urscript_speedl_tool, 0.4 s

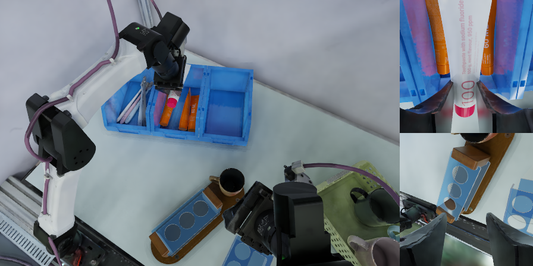R 69 546 79, -24 81 54, 78 49 -39, 47. L -85 619 453, 13 92 37, 98 -7 -17, 23. Camera 770, -1 89 45, 100 2 0

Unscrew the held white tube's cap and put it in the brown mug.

speedl(in_tool([-0.106, -0.202, 0.115, 0.57, 0.21, 0.95]), a=5) # right
rq_move(113) # right
speedl(in_tool([-0.223, -0.047, -0.119, -0.35, -0.34, -0.84]), a=5) # left
rq_move(255) # left
